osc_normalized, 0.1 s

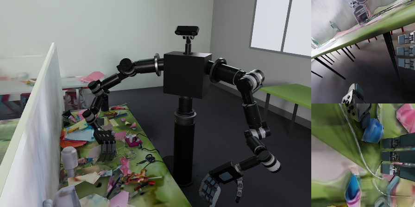R 478 -335 16, 11 -14 -98, -93 -38 -5, 56, tips -110 -59 135, -118 -123 135, -94 -143 136, -70 -162 128. L 472 434 -15, 88 34 -33, 33 -94 -9, 114, tips -111 41 144, -161 175 130, -135 196 130, -109 216 121. Base. Camera 1521 570 878, -83 -44 -34, -47 88 0

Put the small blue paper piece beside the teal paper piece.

[0.001, -0.001, -0.006, 0.000, 0.000, 0.000, 0.11, 0.000, 0.000, 0.000, 0.000, 0.000, 0.000, -0.005, -0.007, 0.001, -0.005, -0.006, 0.001, 0.000, 0.000, 0.000, 0.000, 0.000, 0.000, -1.00, 0.000, 0.000, 0.000, 0.000, 0.000, 0.000, 0.000, 0.000, 0.000, 0.000, 0.000, 0.000, 0.000, 0.000, 0.000]
